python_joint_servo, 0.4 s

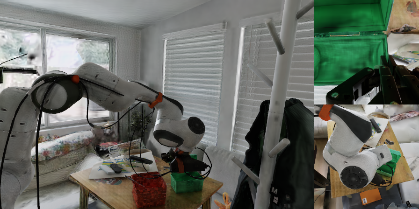R joints -33 14 16 -110 49 120 -107, 639 -47 112, 30 64 -71, -89 45 2, 7. Camera -9 -703 519, 63 76 -14, 77 -63 4
arm.servo_j([-0.576, 0.239, 0.277, -1.920, 0.849, 2.086, -1.869])
arm.gripper.move(0.007)

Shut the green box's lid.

arm.servo_j([-0.761, 0.373, 0.284, -1.962, 1.260, 1.798, -2.280])
arm.gripper.move(0.000)
